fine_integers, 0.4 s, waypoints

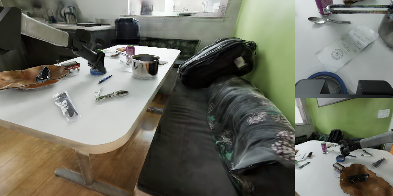R 644 213 17, 81 2 -59, 1 -100 -2, 12. Camera 190 -508 299, 68 55 -48, 65 -76 4
64441,21292,1661,-27839,-63,-14120,1176

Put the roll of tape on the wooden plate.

63907,21225,4868,-27464,-493,-14313,0
